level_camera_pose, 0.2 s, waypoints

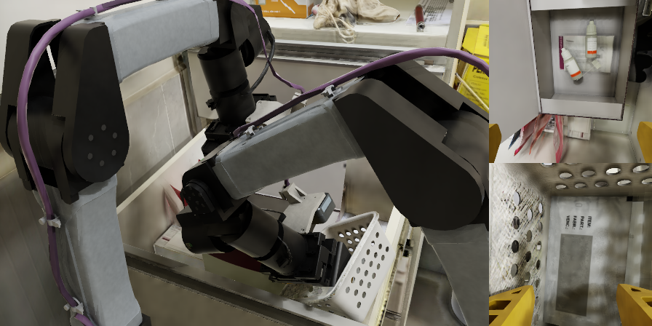R 77 474 423, 62 76 20, 73 -46 -51, 53. L -19 361 573, 17 98 11, -41 18 -90, 93. Camera 239, -5 54 84, 100 9 0
R519618356562576520573454449053 L495590393517598511459518410093

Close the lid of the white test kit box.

R521615355557579522576459450080 L495590393517598512460518410093
